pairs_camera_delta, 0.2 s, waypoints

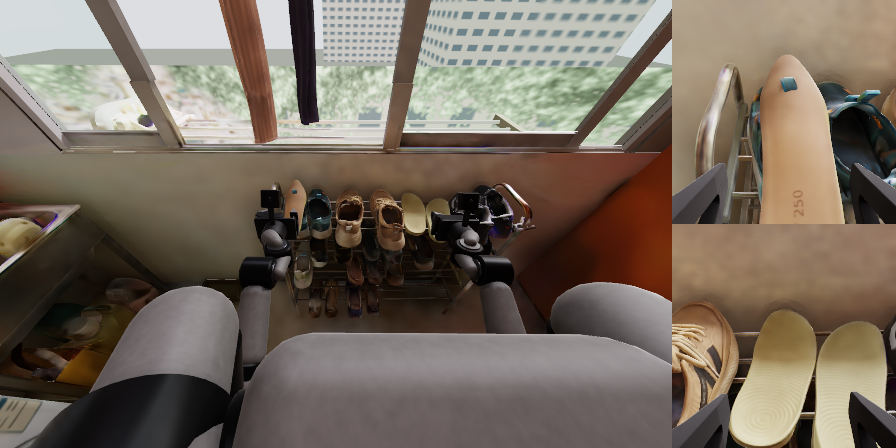R 328 -27 657, 0 -51 86, 100 0 0, 60. L -155 -35 629, 0 -54 84, 100 1 1, 61. Base. Camera 621, 1 -69 -72

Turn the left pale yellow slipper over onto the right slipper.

R: grip=-1 | L: position x=+0 y=+0 z=+0 grip=-1 | base forward=+1 left=+0 turn_left=+0.0
